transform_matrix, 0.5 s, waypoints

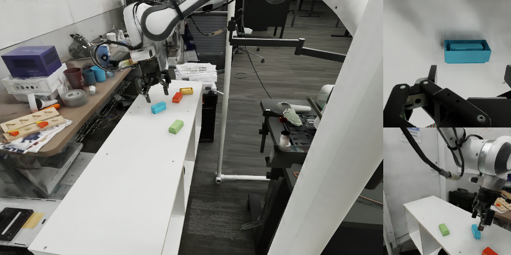R 660 -97 60, -20 15 -97, -63 -78 1, 88. Camera 417 652 497, 11 -79 -60, -99 -14 0
matrix: 0.750 -0.631 -0.199 0.660 -0.613 -0.776 0.149 -0.097 -0.248 0.010 -0.969 0.060; gripper: 0.088

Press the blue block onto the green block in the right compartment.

matrix: 0.750 -0.631 -0.198 0.661 -0.612 -0.776 0.154 -0.098 -0.251 0.006 -0.968 0.014
